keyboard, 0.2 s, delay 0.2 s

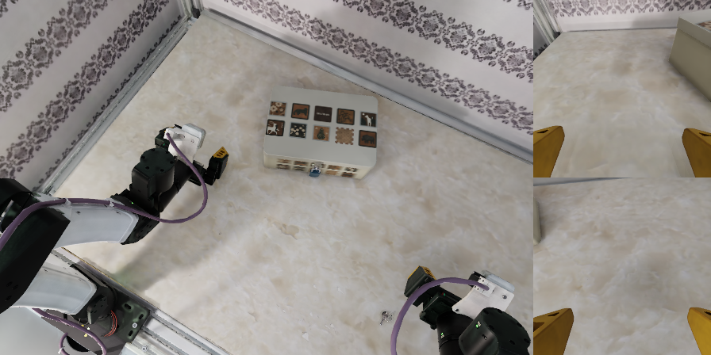R 331 639 23, 34 65 68, 87 4 -48, 88. L -142 689 332, 37 39 84, 90 6 -43, 93. Camera 752, 1 94 34, 100 -1 0

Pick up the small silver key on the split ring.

R> a16 f2 s12 k6 e1 j4 x31
